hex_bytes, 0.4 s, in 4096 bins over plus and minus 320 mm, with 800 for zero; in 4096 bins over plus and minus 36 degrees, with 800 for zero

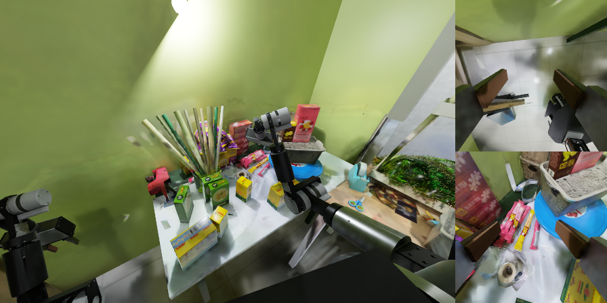R 199 418 673, 31 69 66, 89 3 -45, 74. L -658 651 267, -6 99 13, 91 0 41, 62. Base. Head -14 34. Camera 643, 0 57 82, 100 0 0

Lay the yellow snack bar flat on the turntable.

5AD6DB9F96A95ED95C0008008008008008008002B4802800803800800
